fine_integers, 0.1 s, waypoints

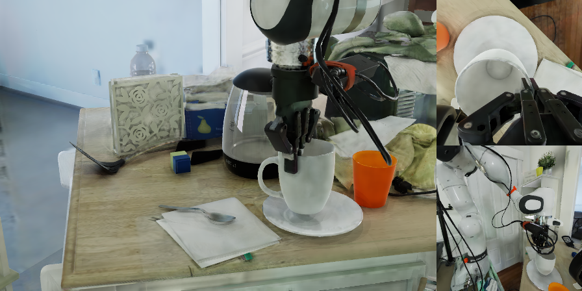R 303 -247 115, -5 2 -100, 21 98 1, 6. Camera 34 573 498, 41 -83 -38, -90 -44 0
30344,-24708,11483,-3293,-30749,-262,588

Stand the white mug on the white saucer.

29189,-24798,10837,-4131,-31057,28,49
